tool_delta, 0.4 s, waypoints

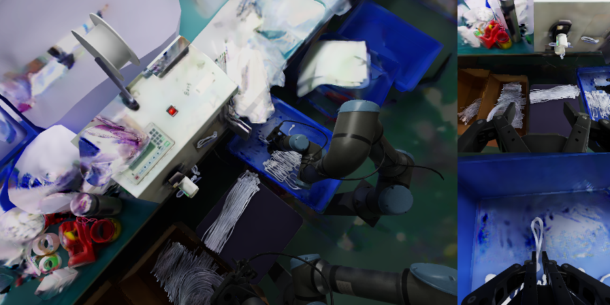R 235 1390 372, -28 93 24, 64 -1 77, 14. L -12 821 -174, -37 87 31, 63 -1 77, 87. Camera 1147, 0 97 23, 100 0 0

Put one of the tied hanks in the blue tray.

R498501506500499501486
